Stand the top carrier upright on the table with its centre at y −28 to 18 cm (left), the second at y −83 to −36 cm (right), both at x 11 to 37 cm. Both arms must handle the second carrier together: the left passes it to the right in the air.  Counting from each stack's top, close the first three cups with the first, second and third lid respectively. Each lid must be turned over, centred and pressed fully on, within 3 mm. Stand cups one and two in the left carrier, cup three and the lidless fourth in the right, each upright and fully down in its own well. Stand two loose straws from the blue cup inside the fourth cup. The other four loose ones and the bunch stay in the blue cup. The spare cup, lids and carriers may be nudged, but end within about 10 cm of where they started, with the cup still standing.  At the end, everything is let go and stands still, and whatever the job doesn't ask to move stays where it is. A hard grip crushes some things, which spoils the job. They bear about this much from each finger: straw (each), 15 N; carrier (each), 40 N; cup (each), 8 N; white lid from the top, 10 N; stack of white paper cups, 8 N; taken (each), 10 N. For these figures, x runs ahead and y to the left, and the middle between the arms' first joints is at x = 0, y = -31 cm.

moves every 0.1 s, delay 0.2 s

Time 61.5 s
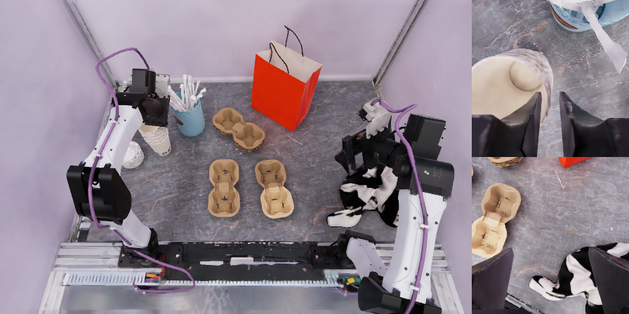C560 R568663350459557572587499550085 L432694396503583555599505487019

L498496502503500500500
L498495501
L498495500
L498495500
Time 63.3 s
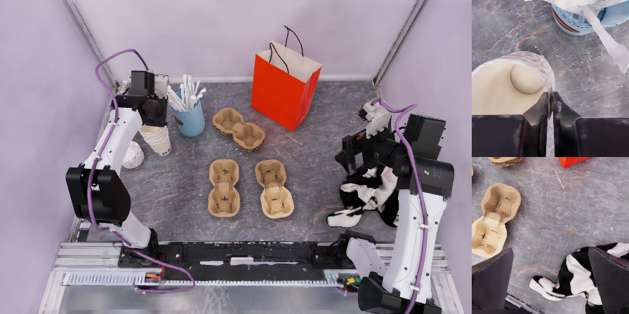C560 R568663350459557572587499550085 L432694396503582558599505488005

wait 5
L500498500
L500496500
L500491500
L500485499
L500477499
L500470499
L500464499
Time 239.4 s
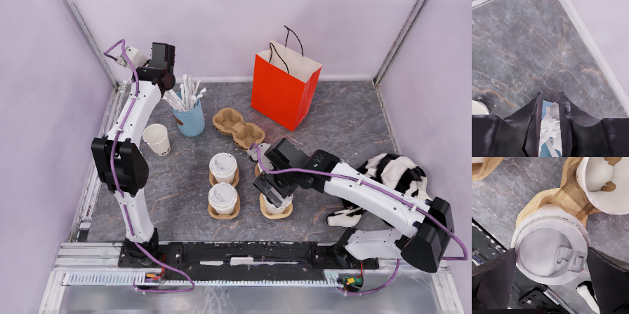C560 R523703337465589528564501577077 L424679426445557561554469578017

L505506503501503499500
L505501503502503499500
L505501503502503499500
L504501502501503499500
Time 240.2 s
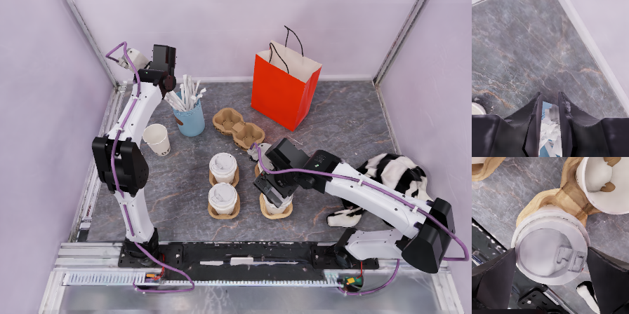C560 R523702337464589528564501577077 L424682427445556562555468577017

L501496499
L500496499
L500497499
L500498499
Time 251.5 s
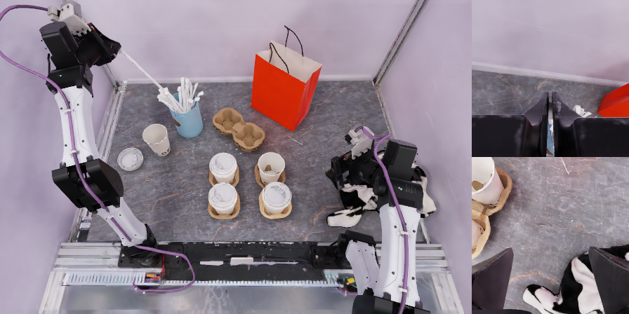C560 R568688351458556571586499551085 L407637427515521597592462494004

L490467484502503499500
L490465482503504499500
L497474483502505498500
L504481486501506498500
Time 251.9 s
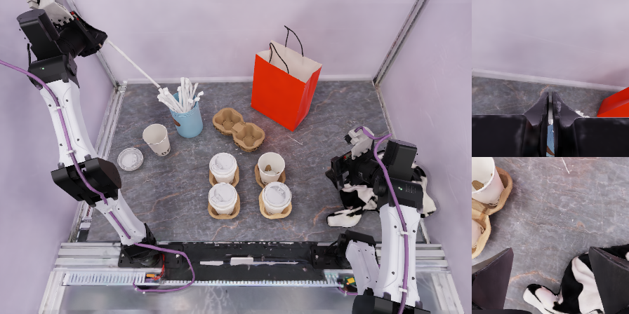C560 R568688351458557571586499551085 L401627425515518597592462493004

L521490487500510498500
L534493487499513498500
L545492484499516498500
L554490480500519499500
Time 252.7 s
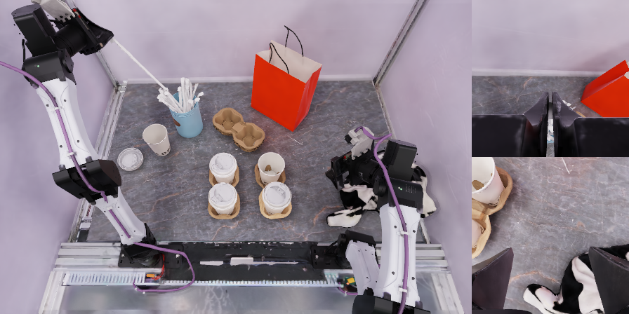C560 R568688351458557571586499551085 L411624421530519593589460479004

L557481470503519499500
L558484470503520499500
L554486470503519499500
L554486470503519499500
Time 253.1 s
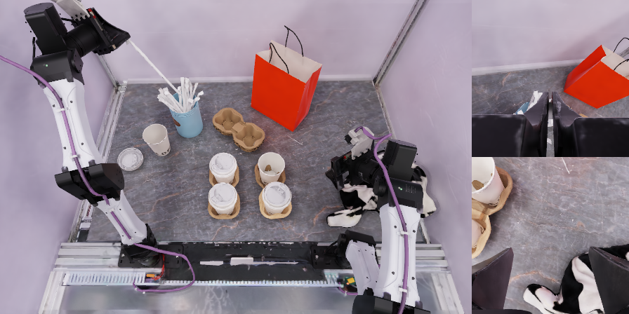C560 R568688351458557571586499551085 L424622417544519588584458466004

L554487470504519499500
L552487471504519499500
L552489471504519499500
L551488471506519499500
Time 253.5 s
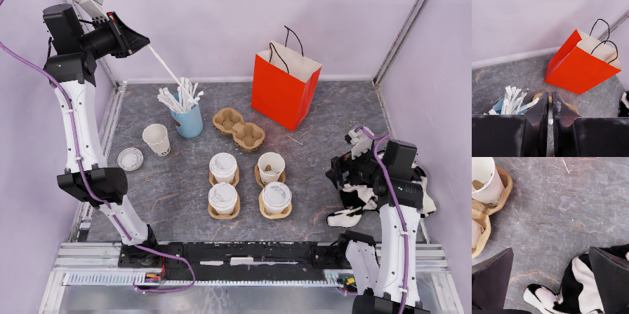C560 R568688351458557571586499551085 L438624413558520579578456454004

L549490472506518499500
L550491471506519499500
L549489471507519498500
L547491472507519498500
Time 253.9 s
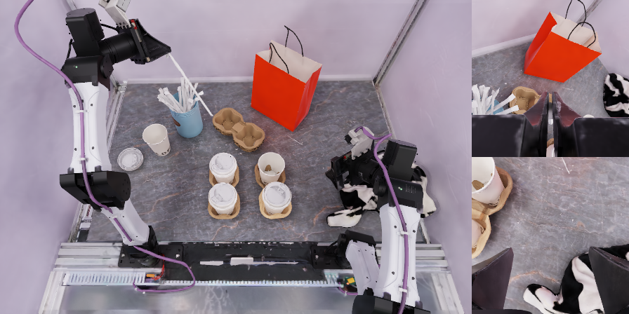C560 R568688351458557571586499551085 L452627408570521569569455444004

L548494472507519498500
L547494472507519498500
L547495472507519497500
L546496471507519497500
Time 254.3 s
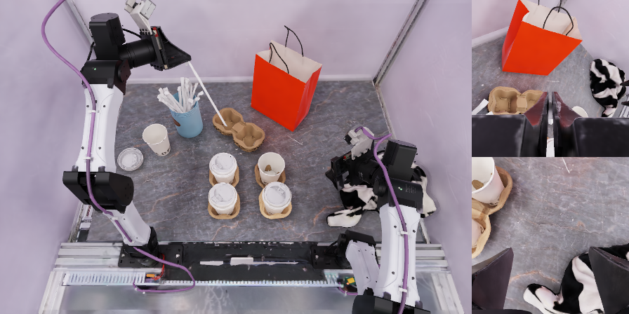C560 R568688351458557571586499551085 L466632404580520557559454434004

L545497471508518497500
L545497471508518496500
L532490475508514497500
L531490476508514496500
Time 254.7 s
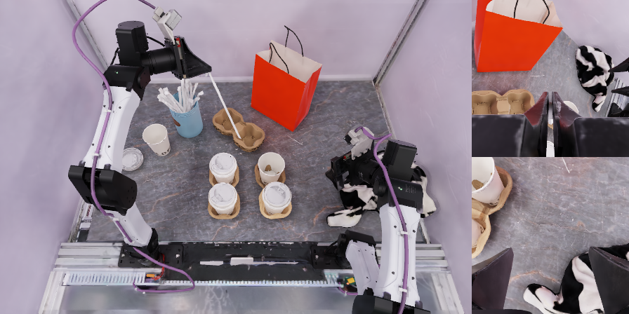C560 R568688351458557571586499551085 L479638400588520544548452426004

L532491477508515496500
L537499476506516496500
L531497478505514497500
L527498482504513497500
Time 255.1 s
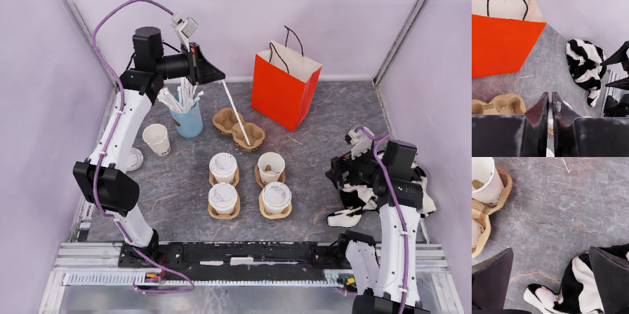C560 R568688351458557571586499551085 L488641396592517535539454420004

L522499486504511497500
L522504488503511498500
L522507488501510498500
L519506489501509498500
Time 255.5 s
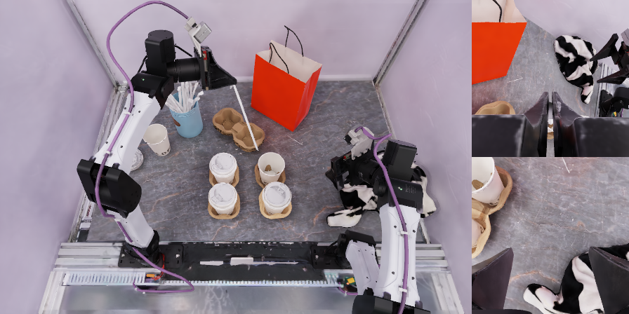C560 R568688351458557571586499551085 L496642392595515526530456416004

L516504490501508498500
L512501491501507498500
L512500491501507498500
L512501491500507499500
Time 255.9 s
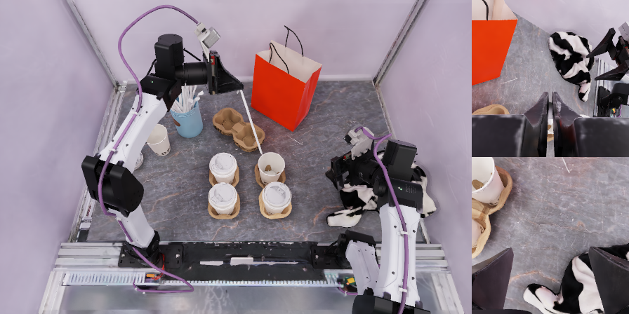C560 R568688351458557571586499551085 L500645391597514522526456414004

L513503491500507499500
L512502491500507499500
L510500491500506499500
L508497492501506499500
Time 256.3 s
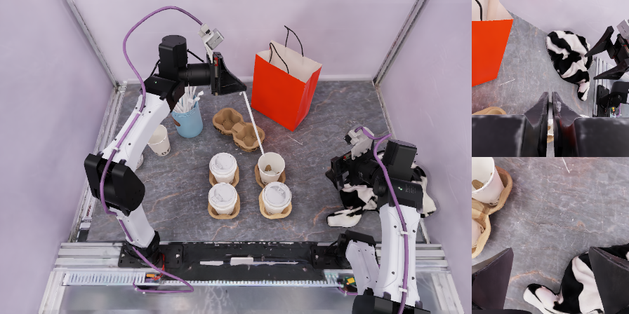C560 R568688351458557571586499551085 L502646391597514519524456413004

L507497492501505499500
L506496492501505498500
L506495492501505498500
L506495492501504498500
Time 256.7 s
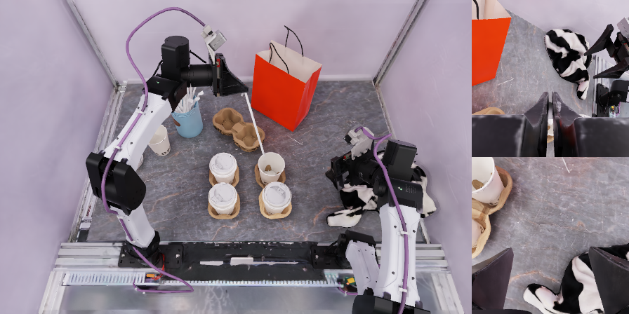C560 R568688351458557571586499551085 L503647390597515518523456413004

L505496492500504499500
L505497493500504499500
L503497495
L501498497
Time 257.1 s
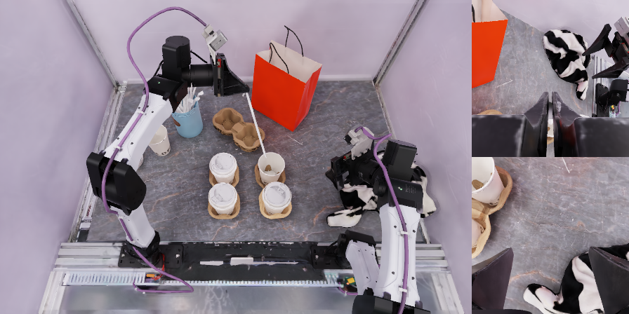C560 R568688351458557571586499551085 L504646389598514516520457412004

L500498499
hold
hold
hold
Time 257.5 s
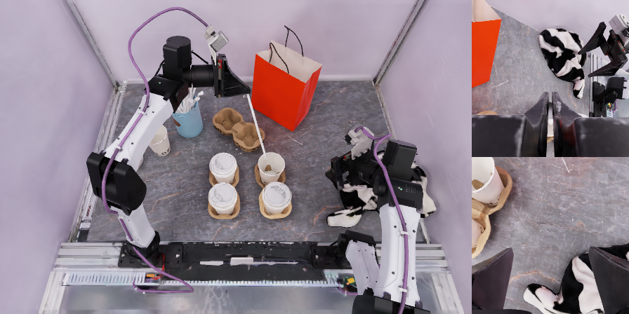C560 R568688351458557571586499551085 L504646388598513514518456412004

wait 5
L500503500
L501507500
L502518498
L504529497
L504539495
L504535493
L503528493503498498500
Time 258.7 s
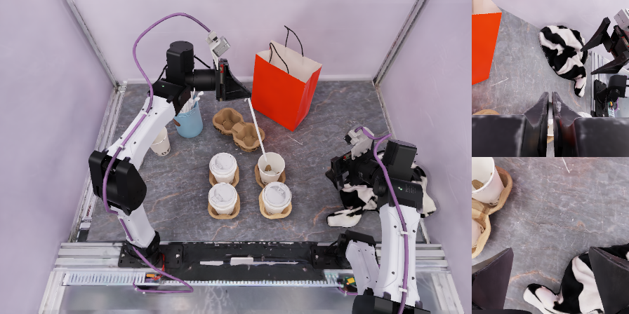C560 R568688351458557571586499551085 L505653388598514513518455413004

L503523493505498498500
L501509494506498497500
L500504494507497497500
L500502495507497497500
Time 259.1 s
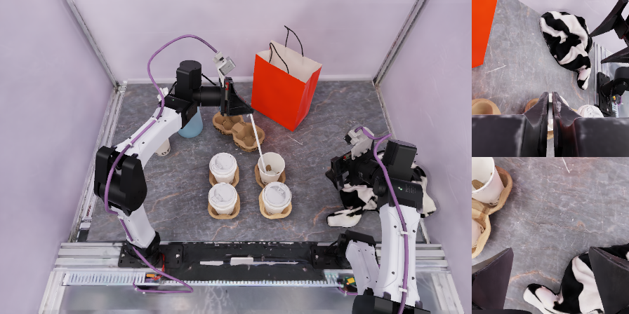C560 R568688351458557571586499551085 L507667387598516511518451414004

L499505494505497498500
L500505495504498498500
L499503496504498498500
L499502496504498499500
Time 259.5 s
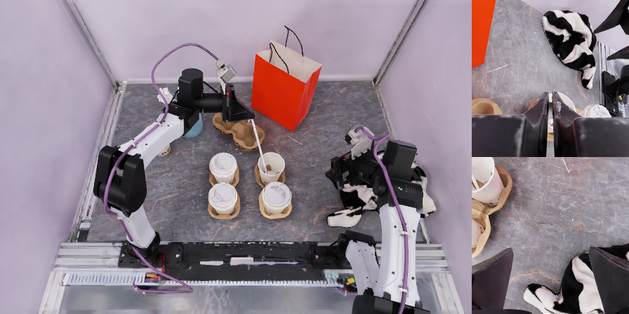C560 R568688351458557571586499551085 L508672386598515512518453413004

L498503496503498499500
L499504496503498499500
L498505496502498499500
L498505497
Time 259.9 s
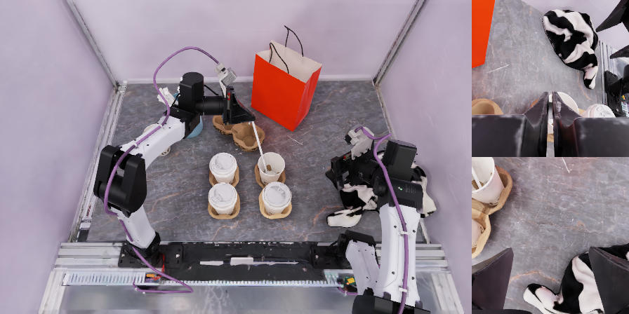C560 R568688351458557571586499551085 L508674386598514512517455413004

L498502497
L498501497
L498501497
L498501497
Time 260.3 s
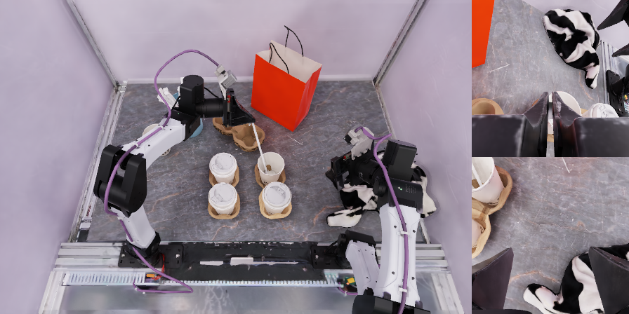C560 R568688351458557571586499551085 L508675385598513512517455412004

L498501497501498500523
L498501497501498500523
L498500497501498500518
L498495498
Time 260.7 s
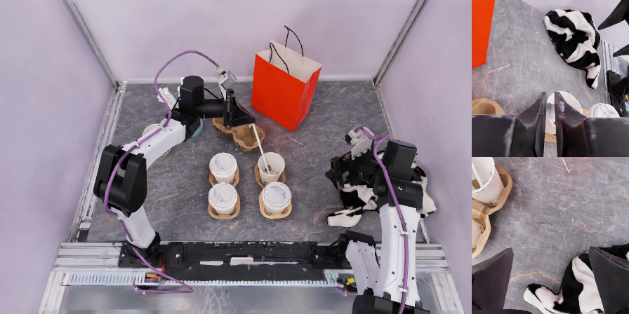C560 R568688351458557571586499551085 L508676385598513513517456412017

L499492499
L499492499
L500497500
hold
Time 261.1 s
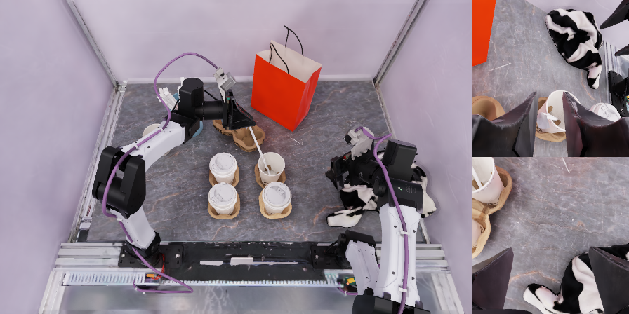C560 R568688351458557571586499551085 L508676385598513514519456412026

L500503500
L500503500
L500503500
L500503500
L500503500
L500503500
L500503500
L500503500
L500503500
L500503500
L500503500
L500503500
L501497500
L500492500
L500481500
L500469501
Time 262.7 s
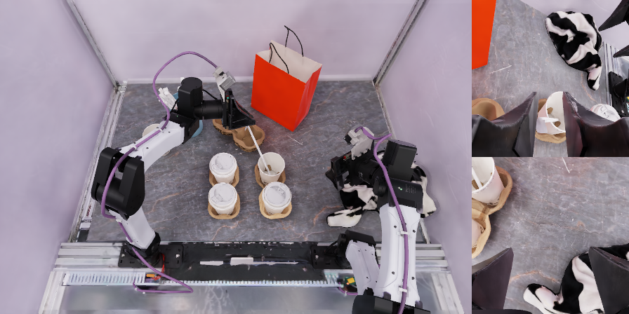C560 R568688351458557571586499551085 L508675385598513515519457412026

L495465503501497501508
L489467504503494502508
L476478506503488505506
L465482509505482506500
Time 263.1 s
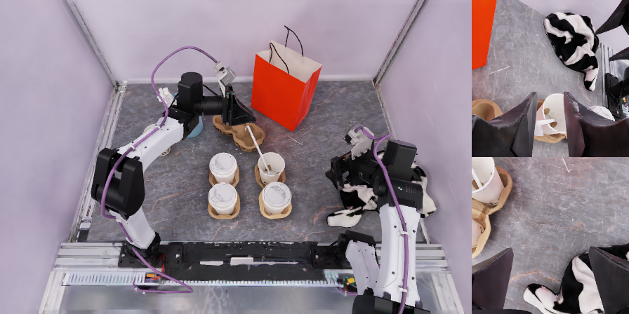C560 R568688351458557571586499551085 L508671385598514515520455413031

L457484514508478508500
L452490516508476509500
L452497517507475511500
L452502518506475511500
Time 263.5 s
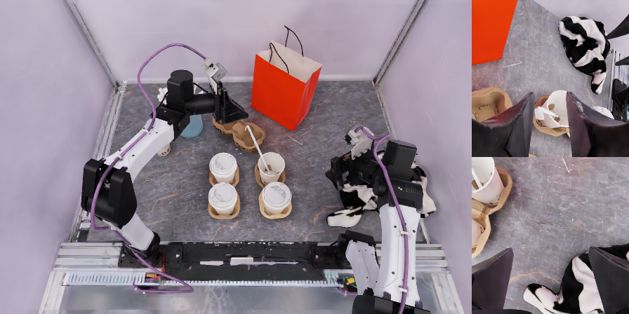C560 R568688351458557571586499551085 L500667386594518529534458416033

L451504518505475512500
L450502518506475512500
L449500517507475512500
L449499516507475512500
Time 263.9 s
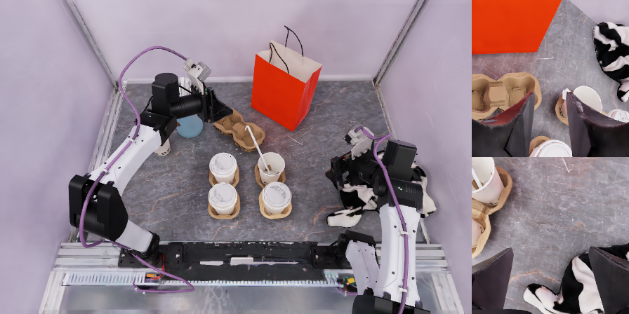C560 R568688351458557571586499551085 L488667390583525550556465425033

L449498516507475512500
L448498517507474512500
L447498517506474512500
L447499516506474512500
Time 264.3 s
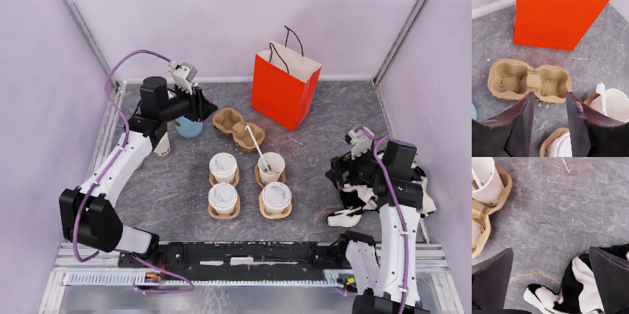C560 R568688351458557571586499551085 L475668394567530568574474438033

L446497516506474513500
L446497515507474513500
L446496514507474513500
L448495513507476512500
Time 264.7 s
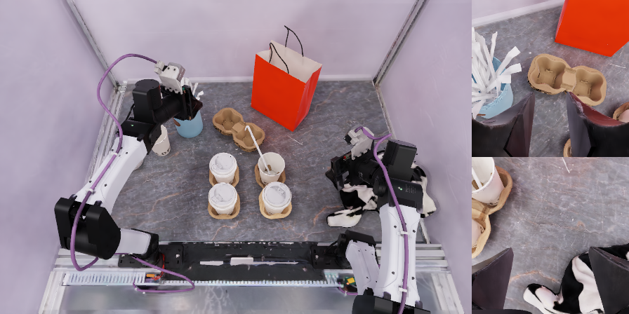C560 R568688351458557571586499551085 L462669398546533582589483457033

L458492511506481510500
L465492513507484508500
L471493514506487507500
L475494515506489506500
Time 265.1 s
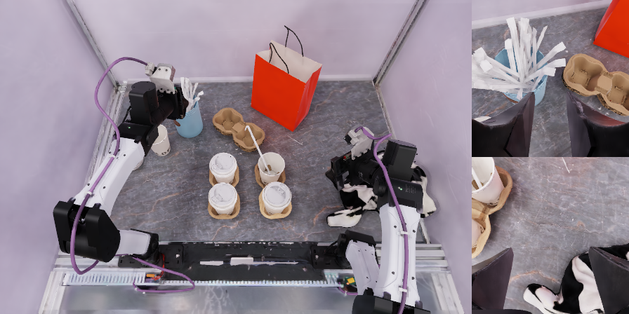C560 R568688351458557571586499551085 L451671401527535590596493474033

L479493514506491505500
L484496515505493504500
L488498515505495503500
L491500516504496503500
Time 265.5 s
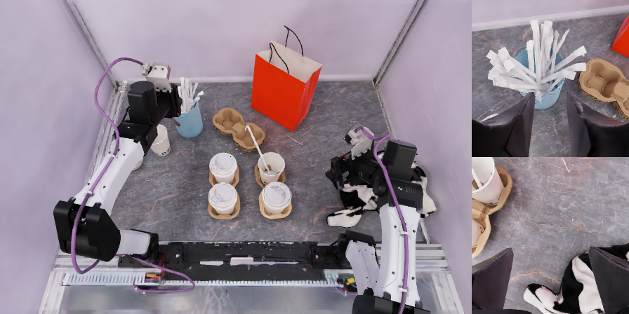C560 R568688351458557571586499551085 L446671403518534592598497483033

L491500516504497503500
L492500515504497503500
L492497513504498502500
L492495512505498502500
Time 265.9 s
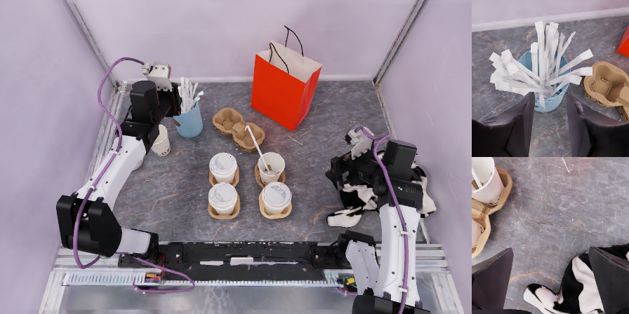C560 R568688351458557571586499551085 L446673405515534593599497484033

L492493510505498502500
L493493509504498502500
L494495508504498502500
L494495507503498502500
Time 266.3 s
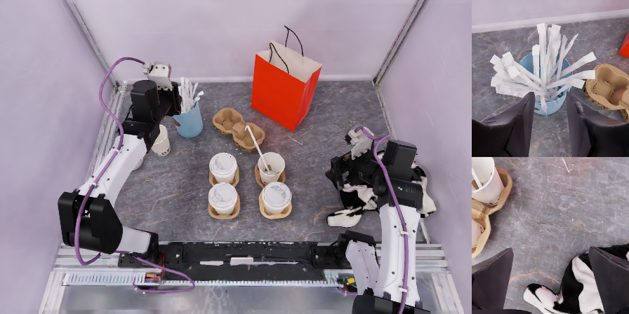C560 R568688351458557571586499551085 L446673407515534593599498485033

L494495507504498502500
L494495506503498502500
L495495505503499502500
L497496503
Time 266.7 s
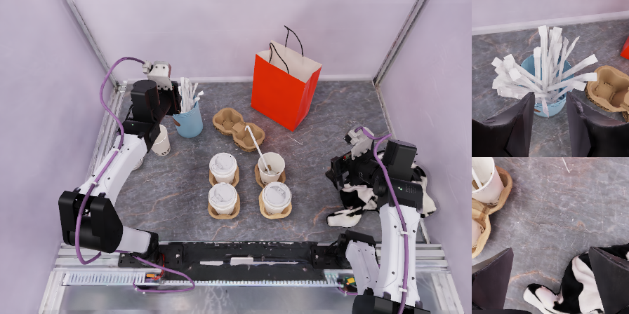C560 R568688351458557571586499551085 L445673408514533593599499486033

L499497501
hold
hold
hold
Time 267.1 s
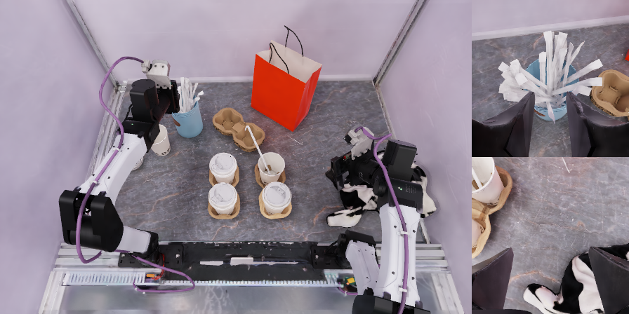C560 R568688351458557571586499551085 L444672409513531594599500486033

L500501497
L499503495
L496508489
L494513484
L493515482
L495510485502501500500
L498507492503501500500
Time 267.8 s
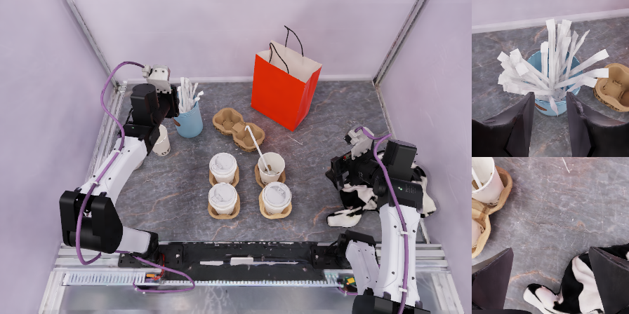C560 R568688351458557571586499551085 L442677407512533594599501487033

L501506498503502500500
L502506501503502499500
L502504501503502499500
L503507502
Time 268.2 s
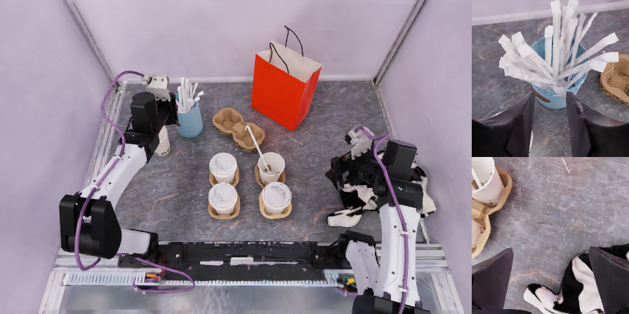C560 R568688351458557571586499551085 L441681405511533594599502488033

L503510502
L504512503
L504513502
L504511501
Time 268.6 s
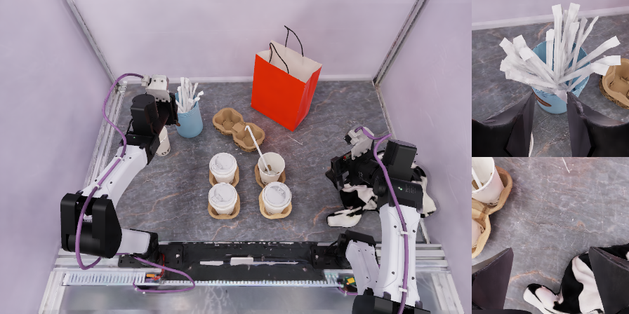C560 R568688351458557571586499551085 L441682406511530595599502488033

L503508500
L503506499
L503506498
L503507498
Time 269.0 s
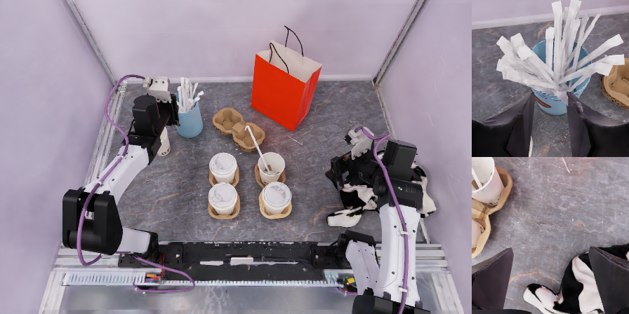C560 R568688351458557571586499551085 L441683406511530595599502488033

L503507497
L503506498
L502504499
L501502499
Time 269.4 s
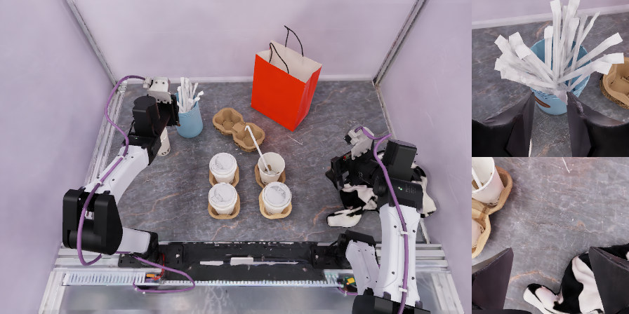C560 R568688351458557571586499551085 L441684406512530595599501487033

hold
hold
hold
hold
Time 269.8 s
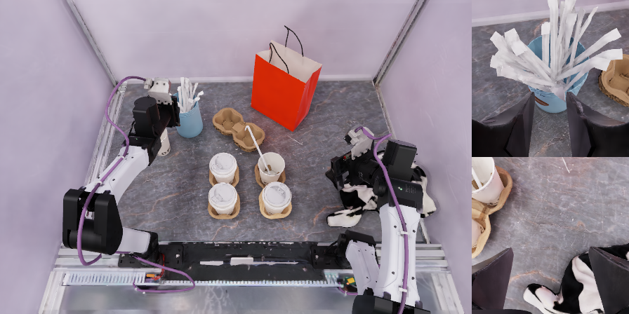C560 R568688351458557571586499551085 L442685406513531594599501486033

hold
L500499500500499500473
L500499501500499500473
L500499501500499500481
hold
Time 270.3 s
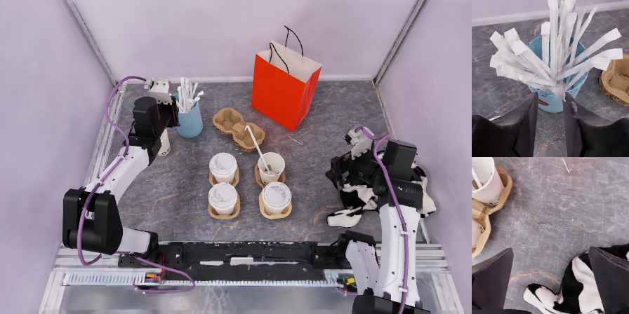C560 R568688351458557571586499551085 L442685406513531594599501486015

hold
hold
L501499501500500500522
L500499501500500500522
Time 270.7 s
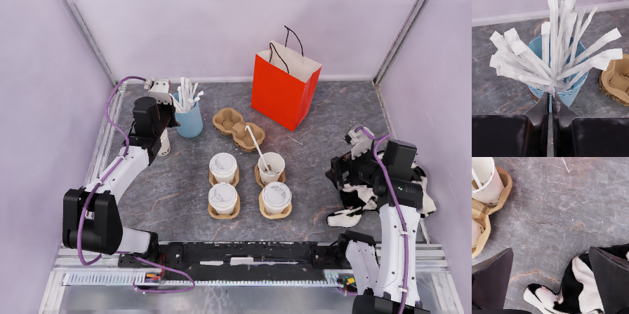C560 R568688351458557571586499551085 L442685406513531594599501486003

L500497501500500500516
L501495502
L503492504501500501500
L503490506501500502500
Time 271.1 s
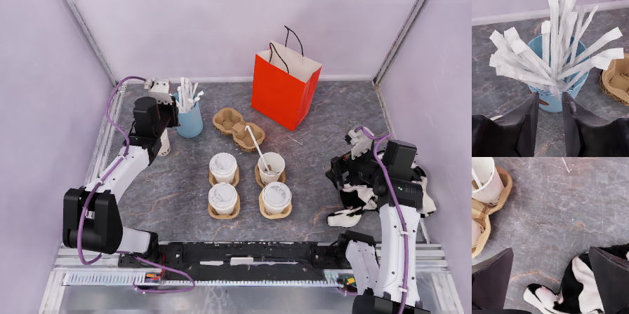C560 R568688351458557571586499551085 L442686406513531594599501486024

L502489506
L503490504
L503493502
L503495501
L503496500
